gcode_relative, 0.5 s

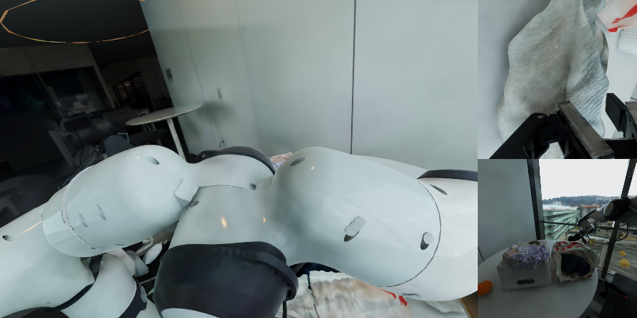R 692 -305 53, 40 69 -61, 15 60 78, 42. Camera 190 -397 564, 37 84 -39, 86 -47 -20

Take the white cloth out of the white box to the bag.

G91 G1 X0.0 Y-0.1 Z0.3 A-0.2 B0.0 C-0.3 S88.0
